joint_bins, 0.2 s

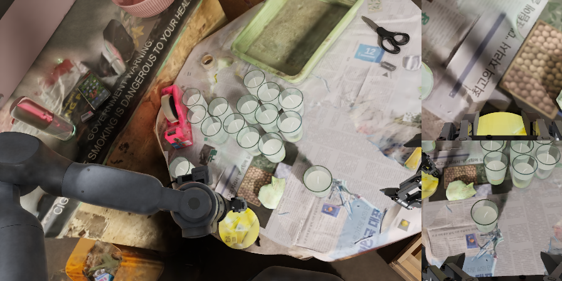R joints -55 -27 16 124 71 -29 -44, 348 -252 284, 22 43 -87, 89 -46 0, 90. L joints 157 52 -85 -121 -150 -19 -64, 318 116 18, 20 4 -98, 21 -98 1, 51. Camera 160 -177 851, 37 40 -84, 13 -91 -38

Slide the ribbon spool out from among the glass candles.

128 128 128 128 128 128 128 254 129 129 129 124 130 125 127 143
